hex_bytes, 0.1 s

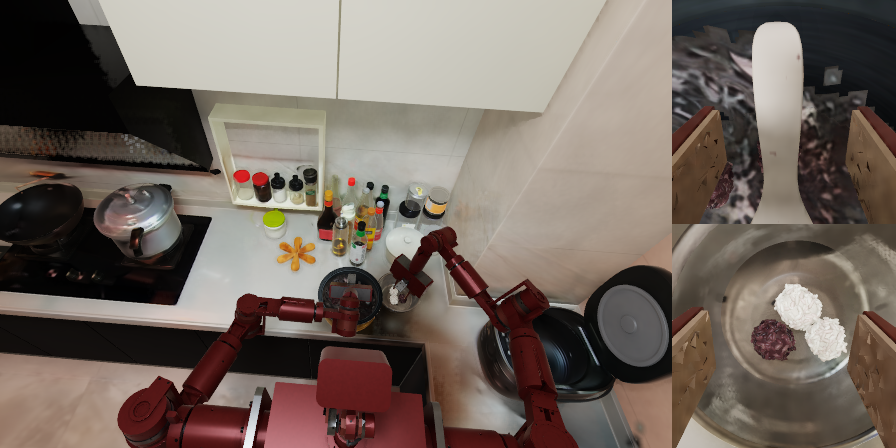R 278 1099 604, -12 99 -3, -67 -6 74, 47. L 91 1102 620, 9 78 62, 99 -2 -11, 43. Camera 1224, 2 77 64, 100 -3 0

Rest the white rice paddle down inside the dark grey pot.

8008008008008008005EC8238037B88008008006FD
